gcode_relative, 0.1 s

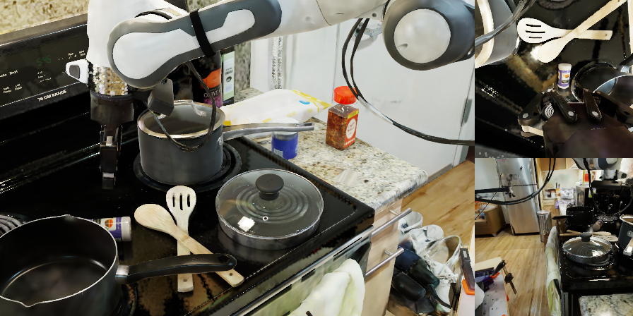R 757 109 182, 6 14 -99, -49 87 9, 49. Camera 179 915 821, 32 -79 -53, -92 -38 1

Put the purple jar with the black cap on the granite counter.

G91 G1 X0.7 Y1.7 Z-6.1 A0.7 B0.8 C-0.2 S66.0
